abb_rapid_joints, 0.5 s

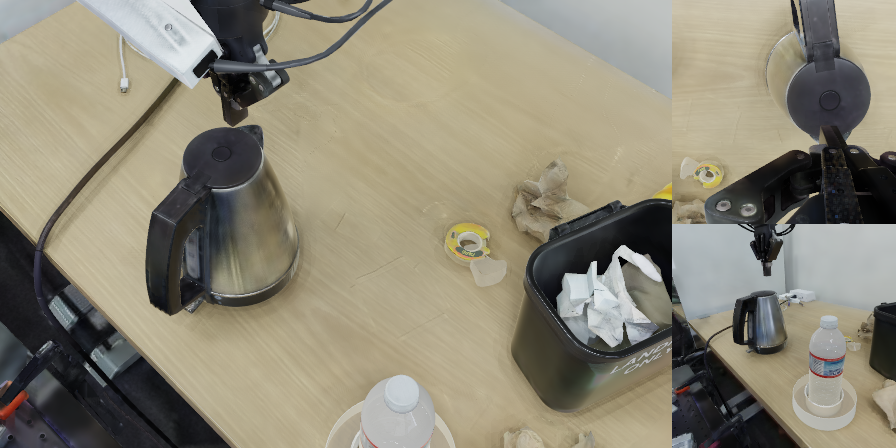R joints -23 -23 22 -138 11 116 -7, 428 11 247, -3 2 -100, 2 100 1, 0. Camera 111 -408 792, 43 39 -82, 68 -74 0
MoveAbsJ [-23.2,-22.8,22.1,-137.6,10.8,115.9,-7.0], vmax, fine, tool0;
g_MoveTo 0.0;

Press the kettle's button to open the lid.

MoveAbsJ [-22.4,-25.0,24.1,-145.5,12.6,123.8,-2.1], vmax, fine, tool0;
g_MoveTo 0.8;
